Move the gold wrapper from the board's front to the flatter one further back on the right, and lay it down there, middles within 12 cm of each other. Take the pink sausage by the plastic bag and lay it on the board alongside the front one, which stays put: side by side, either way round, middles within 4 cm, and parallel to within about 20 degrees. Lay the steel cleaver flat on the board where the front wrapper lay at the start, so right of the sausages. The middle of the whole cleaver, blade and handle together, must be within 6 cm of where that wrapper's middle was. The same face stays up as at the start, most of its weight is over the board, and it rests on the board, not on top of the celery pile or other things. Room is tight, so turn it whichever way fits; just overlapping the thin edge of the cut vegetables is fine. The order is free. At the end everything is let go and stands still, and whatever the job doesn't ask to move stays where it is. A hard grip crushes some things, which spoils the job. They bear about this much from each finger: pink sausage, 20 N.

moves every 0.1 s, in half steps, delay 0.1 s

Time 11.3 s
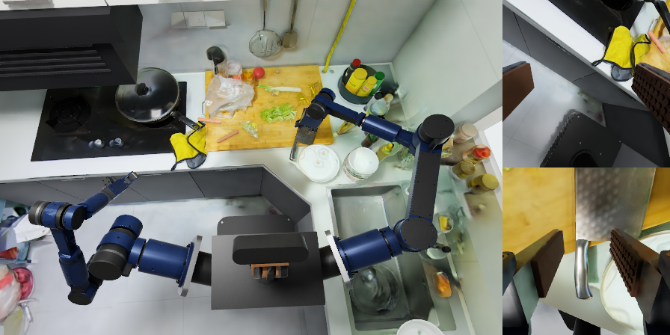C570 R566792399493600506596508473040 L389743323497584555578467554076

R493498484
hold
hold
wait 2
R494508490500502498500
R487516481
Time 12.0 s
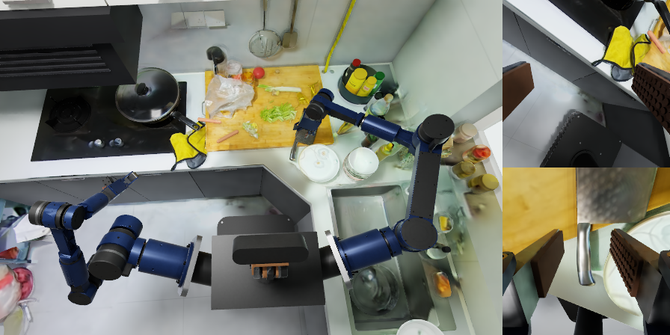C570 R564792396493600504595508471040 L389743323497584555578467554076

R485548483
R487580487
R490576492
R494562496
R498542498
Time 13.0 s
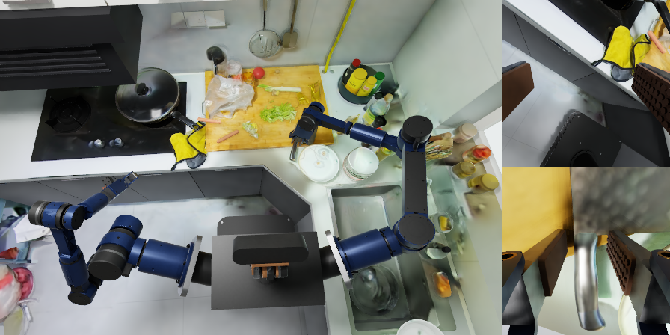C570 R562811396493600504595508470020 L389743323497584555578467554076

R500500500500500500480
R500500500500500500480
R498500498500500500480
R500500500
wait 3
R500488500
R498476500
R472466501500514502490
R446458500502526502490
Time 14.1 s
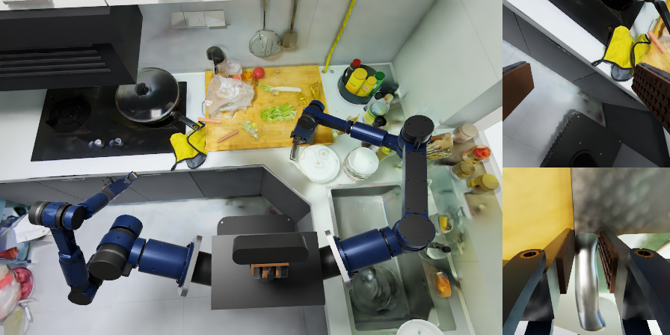C570 R560807396493600504593508465020 L389743323497584555578467554076

R428472501504532504490
R420490504504540506490
R420498506502542504490
R418498508504540504490
R417502510504540504490
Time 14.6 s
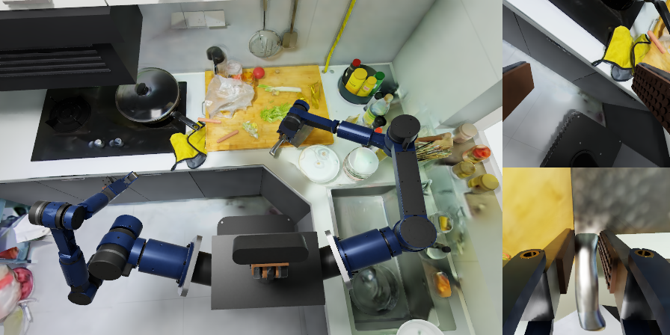C570 R539803398491599510572513432020 L389743323497584555578467554076

R421506512504540504490
R444508509504528502490
R464510504502516502490
R484506503500508500490
R496502500
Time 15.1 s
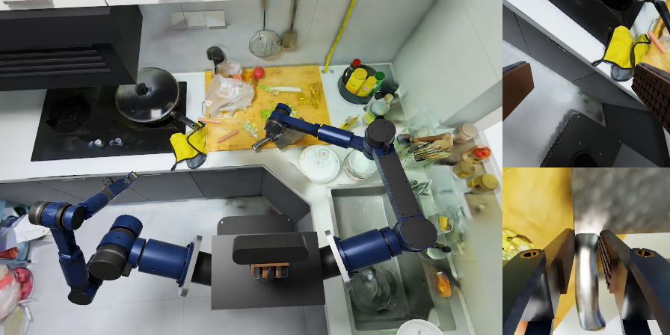C570 R526805400492599514553516417020 L389743323497584555578467554076

hold
hold
hold
R500508500
R500516500
R500520498
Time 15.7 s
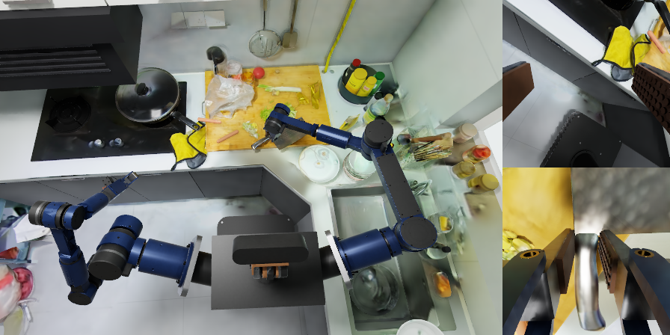C570 R526806400492599514553516417020 L389743323497584555578467554076

R500522500
R500518500
R500514498
R500506500502500502514
R500502500500500502512
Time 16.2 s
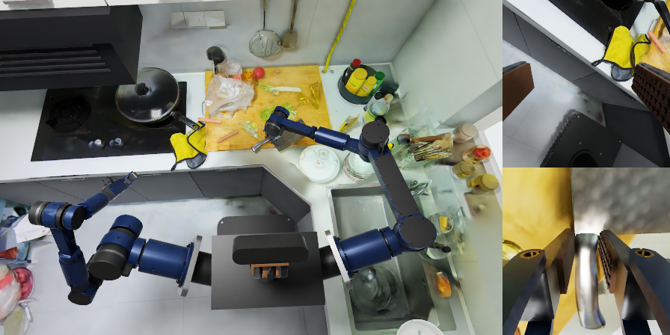C570 R526810400492599514554516418020 L389743323497584555578467554076

R500500500500500500511
hold
hold
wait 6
R502486500 L506500508
R502472498 L509502516498498498500
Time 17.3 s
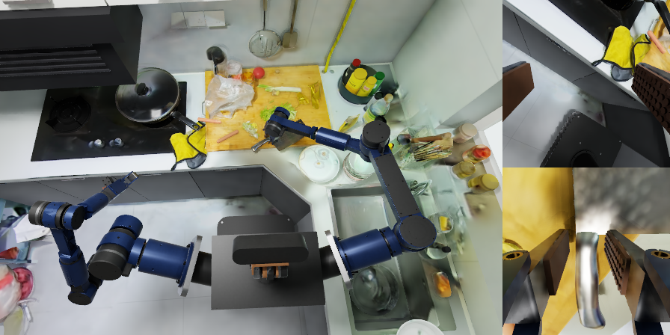C570 R526810400491599515554517418030 L390742324498583555577467554076

R512440493 L520506535496494498500
R523414485 L532506554494492496500
R555416473500500500511 L541510562490492496500
R582426458500500500511 L547510572490492498500
R594432456502500500516 L554510581490492498500
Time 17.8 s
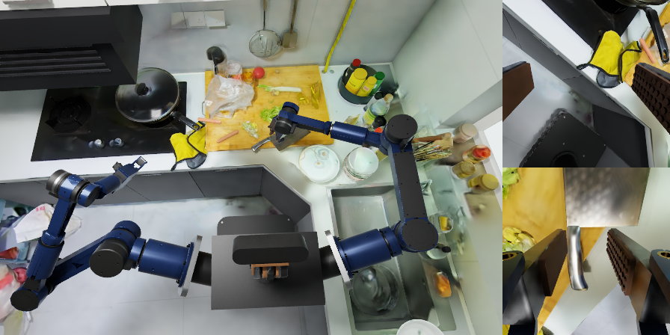C570 R537791392491599514555516418040 L399743340498586551569464563076

R596436454502500500510 L562510589490492494500
R590442458500500500513 L570510597490490494500
R582446462500500500509 L573512601490488494500
R555464475500502500508 L577512602490490494500
R533478487 L577510602490488492500
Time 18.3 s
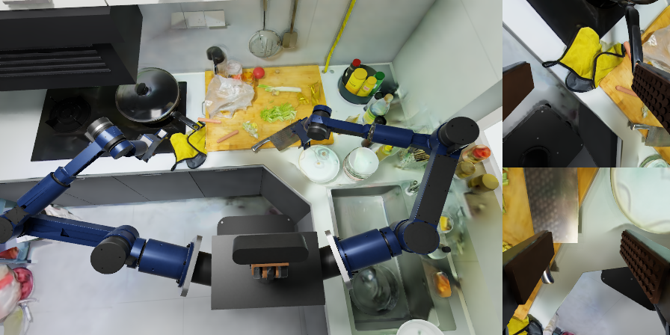C570 R558777382492599514554516418057 L417745367499590544557465574076

R514490493 L580510600492486492500
R504496500 L582510598492486492500
L584510600490488492500
L584510600490486492500
L582524598490484490500
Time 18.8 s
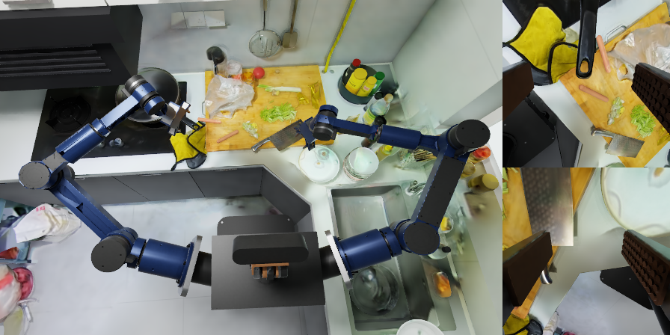C570 R560775380492599514554516418058 L436747393501593538544466583076

L578536596490484490500
L563568577490484490487
L549598562490484490487
L528618543488484491478
L517628531490484492487
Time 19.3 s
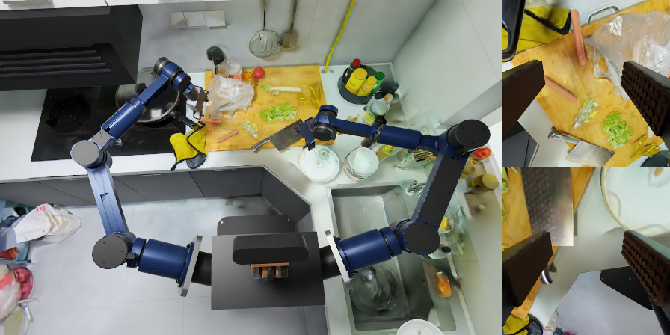C570 R560775380492599514554516418058 L453767416505596529525471592057

L511622525490484492482
L511612521490486492490
L509578514494492494490
L502550508496494498500
L502522504
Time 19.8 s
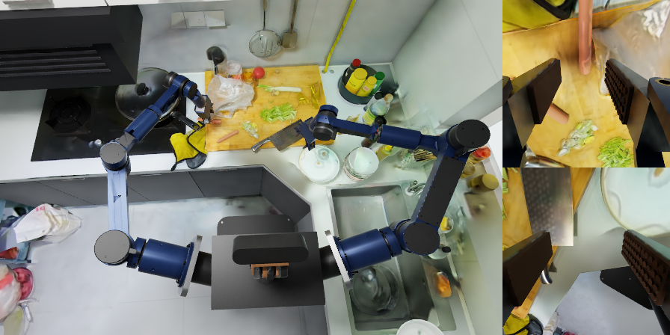C570 R560775380492599514554516418058 L455791422509597524512475596035

L502506498
hold
hold
L502514504
L502526508500502500500
L503554514
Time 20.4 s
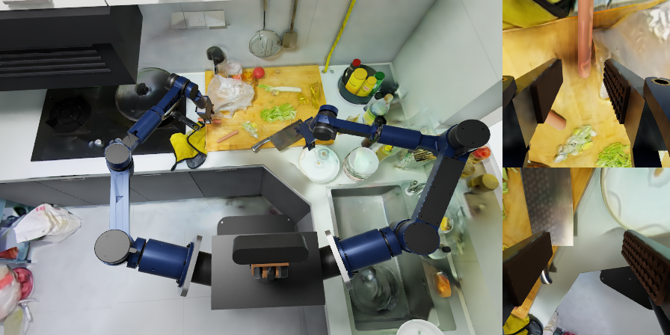C570 R560775380492599514554516418058 L455795423509597524513475596035

L507578520498502500500
L507568512
L508550506
L506532504
L504520500
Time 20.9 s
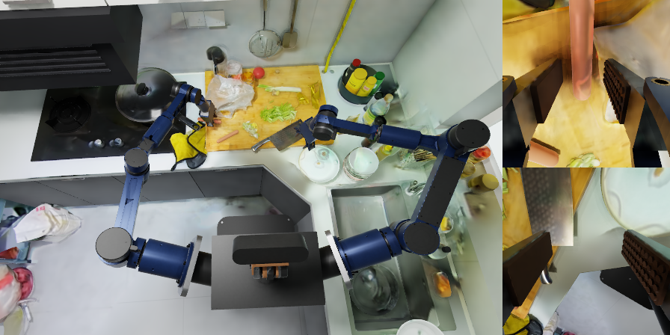C570 R560775380492599514554516418058 L457810426509597523513476596035

L500510500500500500495
L500504500500500500495
L500500500500500500493
L500500500500500500493
L500500500500500500493
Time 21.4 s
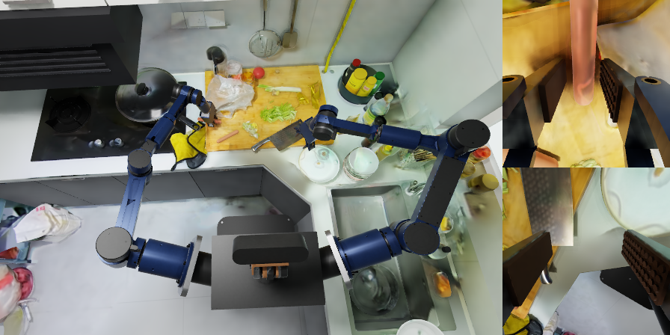C570 R560775380492599514554516418058 L457811427509597523514476596025

L500500500500500500493
L500500500500500500493
L500500500500500500493
L500500500500500500495
hold
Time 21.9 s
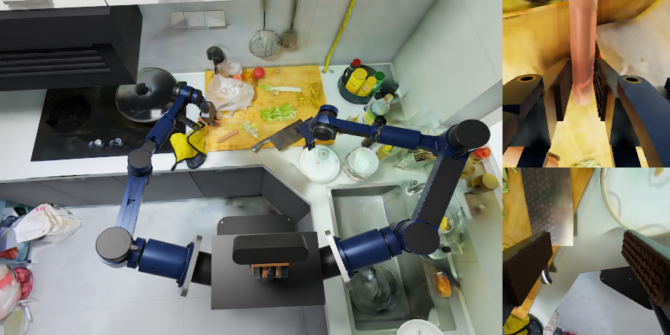C570 R560775380492599514554516418058 L457811427509597523514476596016

hold
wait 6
L500486500
L500472500
L500458502502490500500
L500450502502478500500
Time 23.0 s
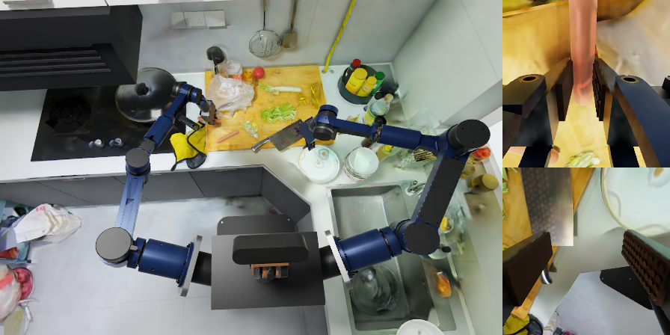C570 R560775380492599514554516418058 L457807426509597523512476596015

L523460489502470500500
L545474476502462500500
L562486465502460502500
L572494459504458502500
L570508461504458500500
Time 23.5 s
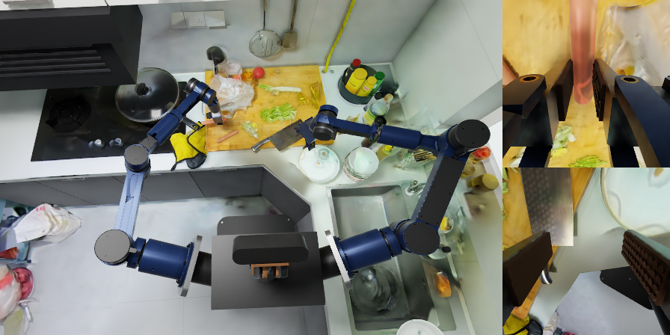C570 R560775380492599514554516418058 L469799420498596527472473592015

L562520465504458500500
L535524480502470502500
L512526493500484502500
L502514500500492500500
L504504498
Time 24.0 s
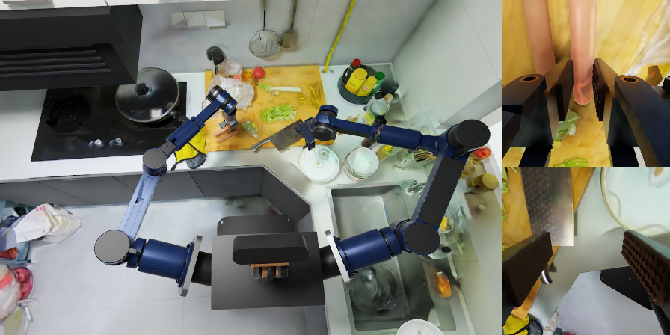C570 R560775380492599514554516418058 L477805415490596527451472582015

hold
hold
L500508500
L498518500
L498522500
L500520500
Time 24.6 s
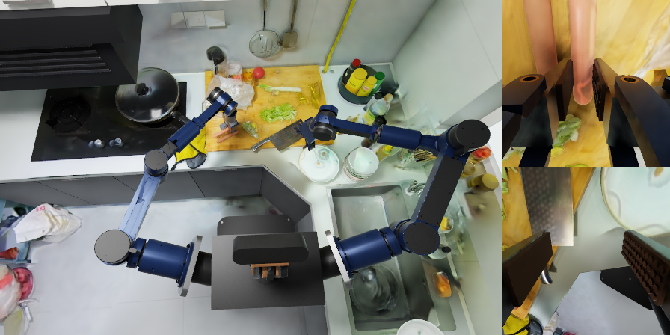C570 R560775380492599514554516418058 L476808415490596527450472582015

L500516500
L500514500
L500508500500500500510
L498502500500500500510
L500500502500500500507
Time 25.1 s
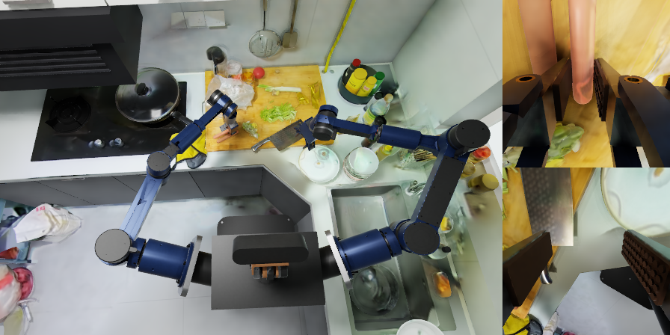C570 R560775380492599514554516418058 L476810415490596527450472582020

hold
hold
hold
hold
L500488498
L500474496
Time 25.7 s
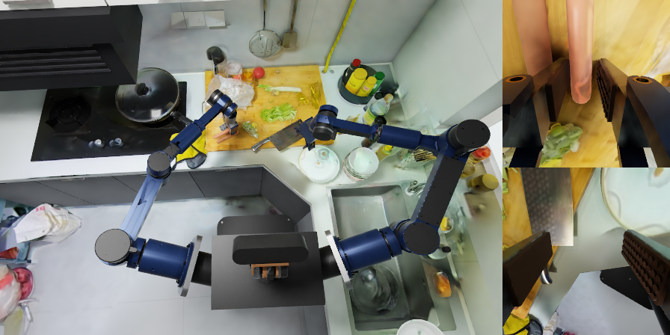C570 R560775380492599514554516418058 L476810415491596527451472583024

L498446490
L497422484
L479408475502500500518
L462404462502500500518
L456414464500500500525
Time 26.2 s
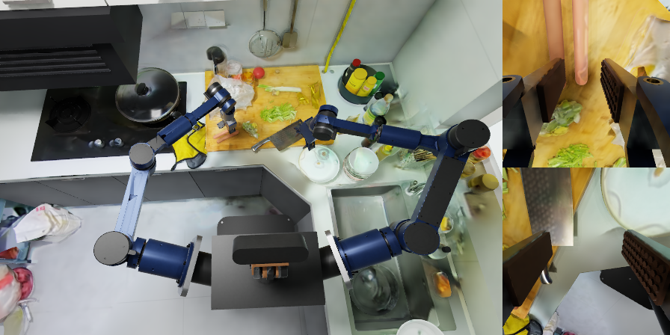C570 R560775380492599514554516418058 L474792409490596527451472582035

L458426466500500500516
L471450477500500500514
L482470489500500500506
L492488496
L498496500
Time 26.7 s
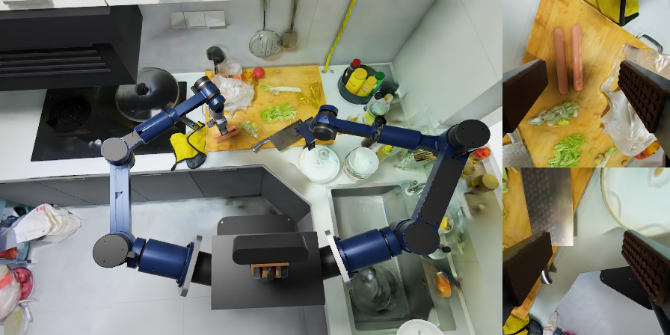C570 R560775380492599514554516418058 L466778402490596527451472582058

hold
hold
hold
hold
hold
